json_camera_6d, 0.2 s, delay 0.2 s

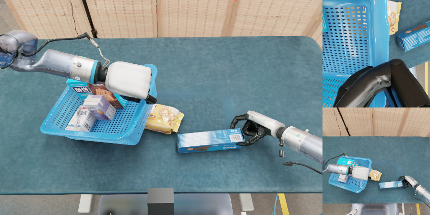R 240 97 726, -86 45 25, -21 -74 64, 42, tips -20 92 119, -34 128 136, -34 78 86, -46 79 69, -62 78 62. L -50 -16 627, 16 66 73, 94 13 -33, 8, tips 16 99 105, 38 113 129, 37 79 83, 48 81 66, 63 82 57. Camera 694, -1 -57 -82
{"right": {"position": [0.240, 0.097, 0.726], "rotation": [-0.474, -0.498, -0.726, -0.206, -0.739, 0.641], "gripper": 0.042, "thumb": [-0.020, 0.092, 0.119], "index": [-0.034, 0.128, 0.136], "middle": [-0.034, 0.078, 0.086], "ring": [-0.046, 0.079, 0.069], "little": [-0.062, 0.078, 0.062]}, "left": {"position": [-0.050, -0.016, 0.627], "rotation": [0.310, -0.738, 0.600, 0.937, 0.129, -0.325], "gripper": 0.008, "thumb": [0.016, 0.099, 0.105], "index": [0.038, 0.113, 0.129], "middle": [0.037, 0.079, 0.083], "ring": [0.048, 0.081, 0.066], "little": [0.063, 0.082, 0.057]}}

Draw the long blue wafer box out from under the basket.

{"right": {"position": [0.267, 0.088, 0.735], "rotation": [-0.481, -0.448, -0.753, -0.284, -0.733, 0.618], "gripper": 0.000, "thumb": [-0.020, 0.092, 0.120], "index": [-0.034, 0.129, 0.136], "middle": [-0.034, 0.078, 0.086], "ring": [-0.046, 0.079, 0.069], "little": [-0.062, 0.078, 0.062]}, "left": {"position": [-0.050, -0.016, 0.628], "rotation": [0.309, -0.737, 0.600, 0.937, 0.130, -0.324], "gripper": 0.000, "thumb": [0.016, 0.098, 0.105], "index": [0.038, 0.113, 0.129], "middle": [0.037, 0.079, 0.083], "ring": [0.048, 0.081, 0.066], "little": [0.063, 0.082, 0.057]}}
